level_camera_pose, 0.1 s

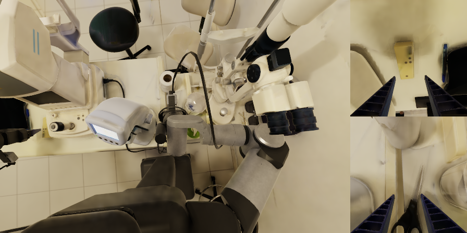R -23 720 101, -10 88 46, 99 8 8, 52. L -696 685 3, -4 98 18, -100 -3 -2, 57. Camera 761, -1 99 10, 100 1 0
R494680275490588546599508508052 L326671251496598518400497498057

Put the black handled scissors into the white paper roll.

R496678272498594535600505493052 L326671251496598518400497498058
